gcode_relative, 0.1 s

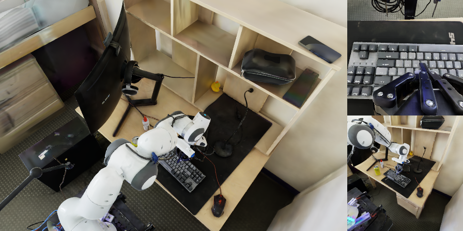R 552 -17 75, -53 2 -85, 4 100 0, 0. Camera 137 -360 1368, 41 38 -83, 68 -73 0

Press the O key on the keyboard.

G91 G1 X0.0 Y-0.1 Z-0.8 A0.0 B0.0 C0.0 S0.4
